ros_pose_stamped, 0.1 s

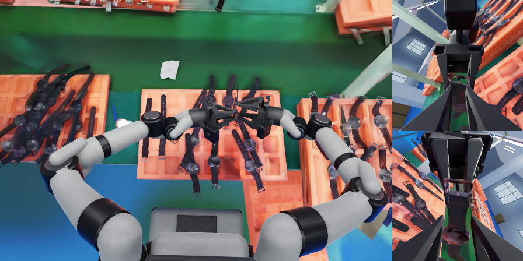R 438 -108 216, 20 97 -13, 61 -2 80, 37. L 412 -89 237, 19 -97 -16, -62 0 -78, 18. Camera 53 15 1171, 31 1 -95, 4 -100 1
right_pose: {position: {x: 0.4380, y: -0.1077, z: 0.2165}, orientation: {x: -0.306, y: -0.687, z: -0.644, w: 0.144}}
right_gripper: {position: 0.0370}
left_pose: {position: {x: 0.4120, y: -0.0892, z: 0.2367}, orientation: {x: 0.316, y: -0.692, z: 0.632, w: 0.149}}
left_gripper: {position: 0.0185}

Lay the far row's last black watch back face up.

right_pose: {position: {x: 0.4381, y: -0.1077, z: 0.2167}, orientation: {x: -0.306, y: -0.687, z: -0.644, w: 0.144}}
right_gripper: {position: 0.0405}
left_pose: {position: {x: 0.4130, y: -0.0869, z: 0.2357}, orientation: {x: 0.315, y: -0.693, z: 0.631, w: 0.150}}
left_gripper: {position: 0.0121}
